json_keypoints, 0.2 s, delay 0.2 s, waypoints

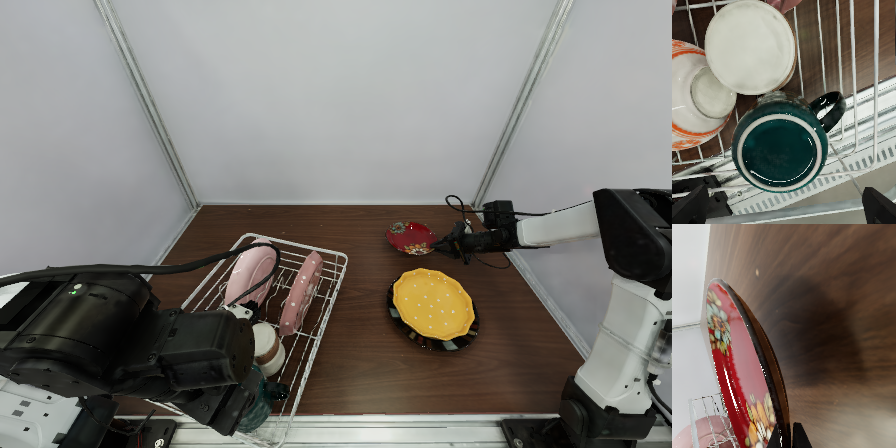R 444 -295 57, 45 69 -56, -30 -48 -83, 5. L 46 170 162, 19 -12 -97, -41 -91 4, 92. Camera -87 6 582, 77 0 -63, 0 -100 0
{"right": {"points": [389.8, -378.0, 124.3, 447.8, -289.0, 67.1, 440.5, -300.8, 46.7]}, "left": {"points": [23.0, 185.1, 278.4, 22.5, 119.0, 163.6, 68.6, 221.3, 159.5]}}

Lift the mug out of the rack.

{"right": {"points": [390.2, -378.8, 121.4, 447.7, -289.3, 65.0, 442.2, -298.6, 48.1]}, "left": {"points": [21.6, 183.4, 272.4, 20.3, 121.2, 155.3, 67.0, 224.3, 154.7]}}
